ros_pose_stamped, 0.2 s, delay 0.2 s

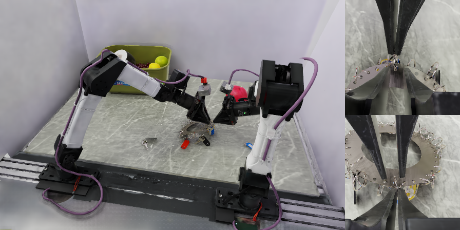R 306 -186 91, 16 91 -39, 98 -17 -1, 2. L 307 -154 87, -6 -92 -38, -100 5 3, 15. Camera -452 -143 705, 77 14 -62, 17 -98 0
right_pose: {position: {x: 0.3061, y: -0.1863, z: 0.0913}, orientation: {x: -0.640, y: -0.532, z: -0.421, w: 0.360}}
right_gripper: {position: 0.0025}
left_pose: {position: {x: 0.3069, y: -0.1541, z: 0.0867}, orientation: {x: 0.578, y: -0.595, z: 0.376, w: 0.412}}
left_gripper: {position: 0.0154}

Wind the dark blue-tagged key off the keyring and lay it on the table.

right_gripper: {position: 0.0000}
left_pose: {position: {x: 0.3099, y: -0.1586, z: 0.0941}, orientation: {x: 0.573, y: -0.592, z: 0.390, w: 0.412}}
